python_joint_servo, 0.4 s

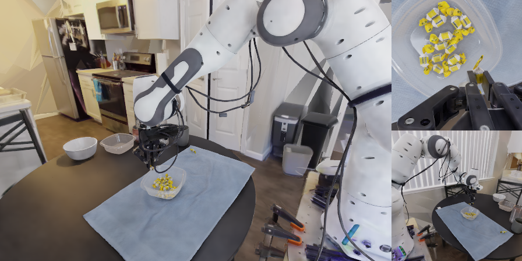R joints 12 37 -1 -100 4 139 28, 659 133 124, 2 4 -100, 33 94 4, 14. Camera 128 581 568, 52 -75 -40, -82 -57 0
arm.servo_j([0.212, 0.653, -0.021, -1.741, 0.073, 2.419, 0.496])
arm.gripper.move(0.014)

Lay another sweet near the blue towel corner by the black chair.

arm.servo_j([0.222, 0.621, -0.038, -1.754, 0.035, 2.376, 0.542])
arm.gripper.move(0.000)
